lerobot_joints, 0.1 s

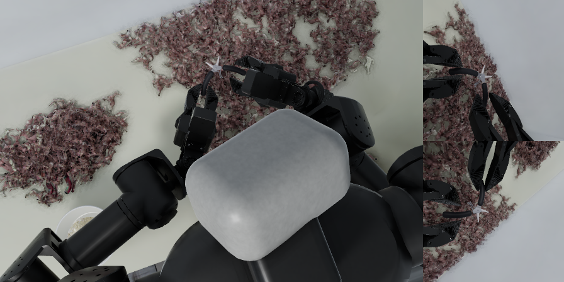R joints 17 -18 22 -138 42 51 44, 394 -108 126, 64 36 -68, 72 -60 35, 30. L joints -17 40 -66 -123 38 28 42, 385 -25 108, 77 -43 -47, -55 -82 -16, 14. Camera 85 64 1162, 17 -6 -98, -34 -94 0
{"right_j1.pos": 16.6, "right_j2.pos": -17.9, "right_j3.pos": 21.7, "right_j4.pos": -138.1, "right_j5.pos": 41.7, "right_j6.pos": 51.3, "right_j7.pos": 44.0, "right_grip.pos": 32, "left_j1.pos": -16.5, "left_j2.pos": 39.6, "left_j3.pos": -65.5, "left_j4.pos": -122.9, "left_j5.pos": 38.3, "left_j6.pos": 28.1, "left_j7.pos": 41.8, "left_grip.pos": 15}

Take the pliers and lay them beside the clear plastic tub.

{"right_j1.pos": 17.4, "right_j2.pos": -18.2, "right_j3.pos": 21.4, "right_j4.pos": -139.6, "right_j5.pos": 42.1, "right_j6.pos": 51.9, "right_j7.pos": 44.4, "right_grip.pos": 34, "left_j1.pos": -16.5, "left_j2.pos": 39.6, "left_j3.pos": -65.5, "left_j4.pos": -122.9, "left_j5.pos": 38.4, "left_j6.pos": 28.1, "left_j7.pos": 41.8, "left_grip.pos": 0}
